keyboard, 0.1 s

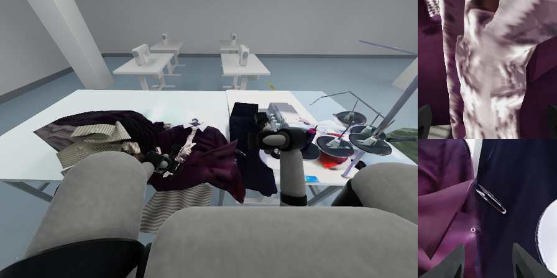R 201 430 425, -6 71 70, 100 1 7, 37. L -196 648 436, 19 88 44, 87 5 -48, 89. Base. Camera 706, 0 70 71, 100 0 0

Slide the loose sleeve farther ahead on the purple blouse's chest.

R> x1 L> r1 w1
